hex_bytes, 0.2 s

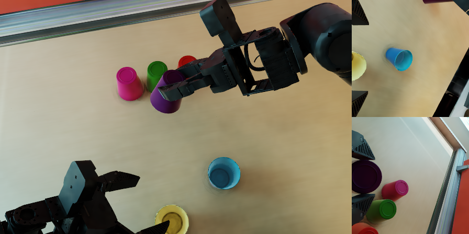R -12 585 306, -71 69 15, 49 33 81, 62. L -38 607 52, 71 66 26, 56 -30 -77, 107. Camera 771, 0 93 36, 100 0 0

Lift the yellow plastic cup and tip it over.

7FF7F681879579773788479388F83782B7758E0000
